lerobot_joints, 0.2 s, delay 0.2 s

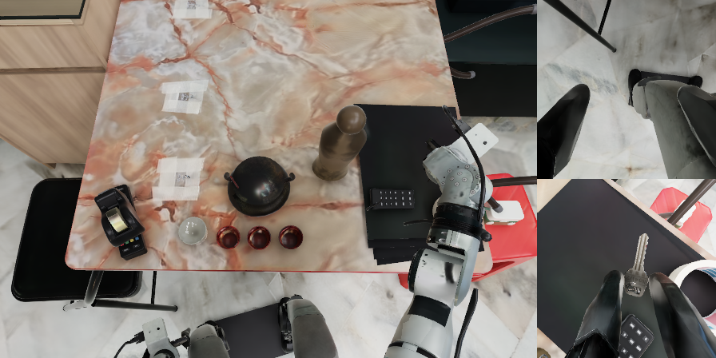R joints -56 -54 -12 60 70 49 -53, 327 -443 435, 25 -48 -84, -91 -42 -3, 19. L joints -14 11 8 81 -3 -3 -5, 153 225 88, 36 9 -93, 12 -99 -5, 75. Camera 144 -33 1080, 35 -9 -93, -25 -97 0
{"right_j1.pos": -56.5, "right_j2.pos": -54.2, "right_j3.pos": -11.9, "right_j4.pos": 59.8, "right_j5.pos": 70.2, "right_j6.pos": 49.5, "right_j7.pos": -53.3, "right_grip.pos": 25, "left_j1.pos": -13.8, "left_j2.pos": 11.2, "left_j3.pos": 7.8, "left_j4.pos": 80.7, "left_j5.pos": -3.3, "left_j6.pos": -3.1, "left_j7.pos": -5.3, "left_grip.pos": 100}

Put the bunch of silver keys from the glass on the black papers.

{"right_j1.pos": -50.9, "right_j2.pos": -48.3, "right_j3.pos": -9.8, "right_j4.pos": 63.0, "right_j5.pos": 66.5, "right_j6.pos": 37.3, "right_j7.pos": -49.0, "right_grip.pos": 0, "left_j1.pos": -13.8, "left_j2.pos": 11.2, "left_j3.pos": 7.8, "left_j4.pos": 80.7, "left_j5.pos": -3.3, "left_j6.pos": -3.1, "left_j7.pos": -5.3, "left_grip.pos": 100}
